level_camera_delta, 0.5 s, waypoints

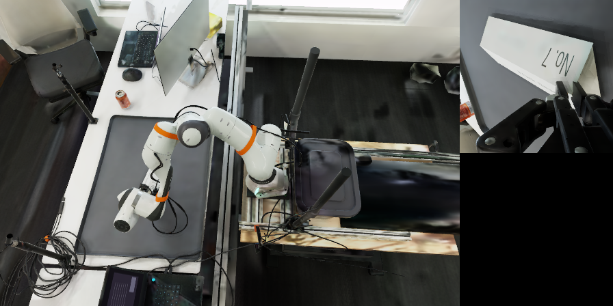R -434 1434 543, 4 69 73, -18 72 -67, 13. Camera 1481, 0 89 46, 100 0 0

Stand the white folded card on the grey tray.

R497509497502500503487
